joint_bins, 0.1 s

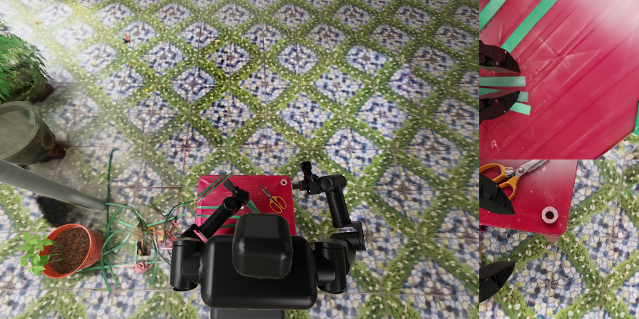R joints -16 -34 8 -98 -73 88 -36, 419 -303 136, 26 4 -96, 17 -99 0, 67. L joints -13 12 -44 -82 104 3 74, 353 38 14, 8 -8 -99, 72 -68 12, 26. Camera 28 57 1399, 41 0 -91, 1 -100 0

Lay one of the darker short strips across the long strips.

128 128 128 128 128 128 128 184 128 128 128 128 128 128 128 61
